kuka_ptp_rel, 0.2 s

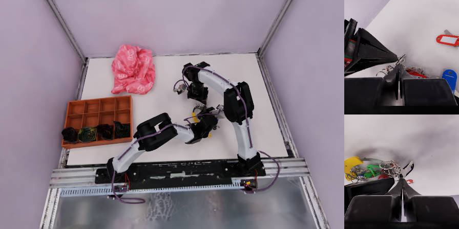R joints 29 129 108 -75 5 -41, 356 -149 55, -4 -11 -99, 94 -34 0, 2. L joints -68 133 75 42 -45 22, 324 -157 52, 91 -37 -20, -41 -74 -54, 2. Camera -177 47 947, 47 -2 -89, -5 -100 0

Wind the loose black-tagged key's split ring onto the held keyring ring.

R: PTP_REL {A1 -0.03, A2 0.04, A3 0.03, A4 0.10, A5 0.01, A6 0.00}
R: GRIP(0.0)
L: PTP_REL {A1 -0.01, A2 -0.01, A3 -0.07, A4 0.04, A5 0.01, A6 -0.01}
L: GRIP(0.0)
